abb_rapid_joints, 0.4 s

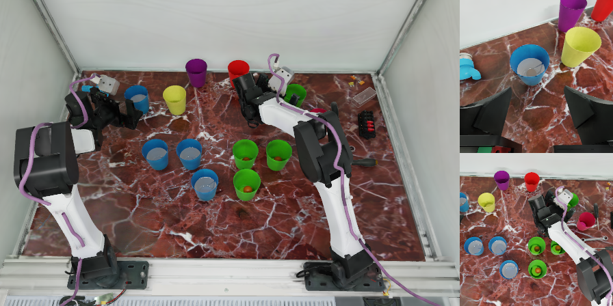R joints 29 133 101 -19 62 48, 531 -173 88, 68 -64 -37, 68 73 -1, 90. L joints 12 112 55 36 35 11, 499 321 93, 87 -40 -29, -41 -91 3, 90. Camera -170 -6 923, 52 0 -86, 1 -100 1
T_ROB_R: MoveAbsJ [28.7,132.9,100.6,-19.4,61.6,47.8], vmax, fine, tool0;
T_ROB_R: g_MoveTo 90.2;
T_ROB_L: MoveAbsJ [12.1,111.7,54.6,36.3,35.1,10.7], vmax, fine, tool0;
T_ROB_L: g_MoveTo 89.8;

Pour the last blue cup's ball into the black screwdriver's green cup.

T_ROB_R: MoveAbsJ [28.5,132.3,102.3,-21.4,63.5,48.2], vmax, fine, tool0;
T_ROB_R: g_MoveTo 90.4;
T_ROB_L: MoveAbsJ [12.3,111.5,55.4,37.5,33.7,10.7], vmax, fine, tool0;
T_ROB_L: g_MoveTo 89.9;
